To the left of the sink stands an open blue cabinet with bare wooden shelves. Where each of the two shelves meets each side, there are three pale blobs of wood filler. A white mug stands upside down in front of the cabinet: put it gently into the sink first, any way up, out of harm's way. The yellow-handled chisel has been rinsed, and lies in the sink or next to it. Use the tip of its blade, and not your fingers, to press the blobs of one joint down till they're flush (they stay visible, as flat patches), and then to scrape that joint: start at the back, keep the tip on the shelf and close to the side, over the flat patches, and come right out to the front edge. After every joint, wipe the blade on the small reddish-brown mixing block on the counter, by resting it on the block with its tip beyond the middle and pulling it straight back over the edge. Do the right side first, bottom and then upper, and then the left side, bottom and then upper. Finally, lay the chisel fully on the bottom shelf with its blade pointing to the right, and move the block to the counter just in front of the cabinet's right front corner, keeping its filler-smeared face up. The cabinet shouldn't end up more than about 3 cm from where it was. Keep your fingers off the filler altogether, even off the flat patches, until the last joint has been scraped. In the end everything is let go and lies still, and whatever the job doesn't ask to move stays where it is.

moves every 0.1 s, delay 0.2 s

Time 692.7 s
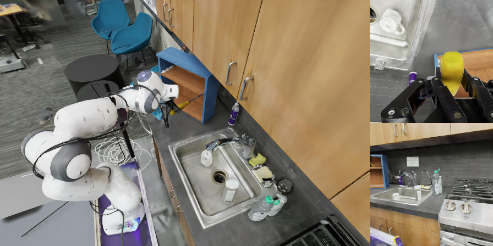C547 R491694454534588534435496576032e411621330

R458517488497496504490
R452522502497493504490
R452524510497492504490
R453525519497491503490
R455526525497490503490
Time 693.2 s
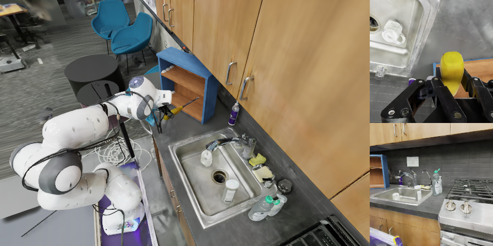C547 R482699448533589533433497574032e407624323

R455527531497490503490
R455529536497489504490
R456530539497489504490
R456530541497489504490
R463522536498491504490
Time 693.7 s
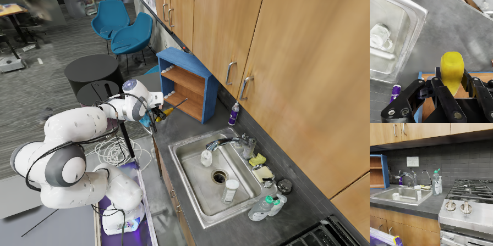C547 R470707454529590533425500566032e408623326

R463521537498491505490
R462521539497491505490
R458523542497490504490
R462520537497491504490
R463521538497491503490
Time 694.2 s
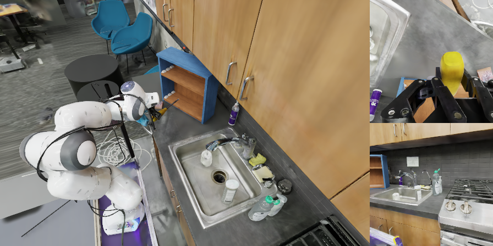C547 R459717464524591534418500557032e414620336

R463522539497491503490
R461524541497490503490
R466520536497492503490
R466521537497492503490
R467520536497492503490
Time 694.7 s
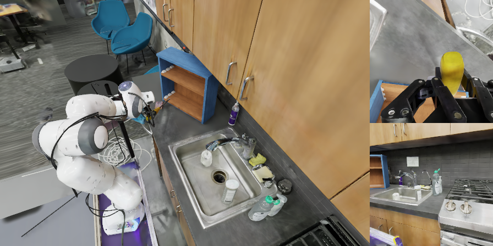C547 R449724473519592533413501549032e419619345

R467520536497492503490
R468518533498492503490
R471515530498494503490
R476515524498495503490
R479514520499496503490
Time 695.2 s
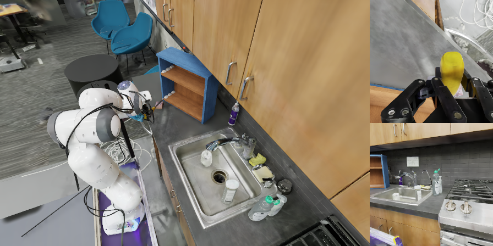C547 R441731482516593532408502540032e426619356

R482513517499497503490
R483511515499498502490
R483510514
R483510513
R482510513500498502490
